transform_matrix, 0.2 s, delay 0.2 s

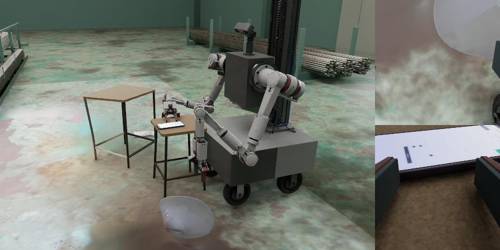R 407 -217 449, 23 93 -29, 97 -24 1, 53. L 465 412 380, 0 1 -100, 1 -100 -1, 78. Camera 983 1679 1142, -32 -88 -34, -94 34 0
right matrix: 0.060 0.972 0.228 0.407 0.288 -0.235 0.928 -0.217 0.956 0.010 -0.294 0.449; gripper: 0.053
left matrix: 1.000 0.014 -0.005 0.465 0.014 -1.000 0.015 0.412 -0.005 -0.015 -1.000 0.380; gripper: 0.078

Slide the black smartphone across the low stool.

right matrix: 0.072 0.965 0.253 0.400 0.284 -0.263 0.922 -0.195 0.956 0.005 -0.293 0.448; gripper: 0.055
left matrix: 1.000 0.014 -0.005 0.465 0.014 -1.000 0.015 0.412 -0.004 -0.016 -1.000 0.380
